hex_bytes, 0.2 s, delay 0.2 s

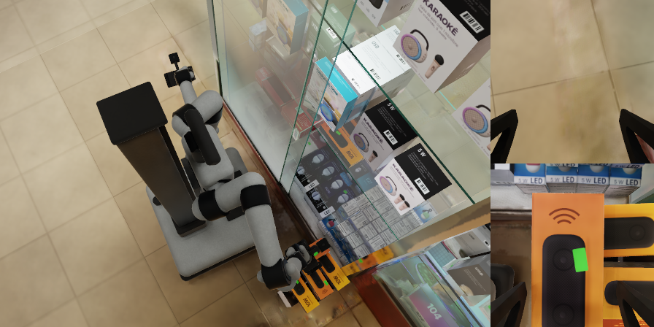R 262 1723 221, 35 91 21, 53 -1 -85, 79. L -318 1753 1076, -19 82 54, 94 0 33, 89. Base. Camera 1554, 0 94 34, 100 0 0

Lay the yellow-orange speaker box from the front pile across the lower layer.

97978362585382B6AB41380080080080080080002B800800800
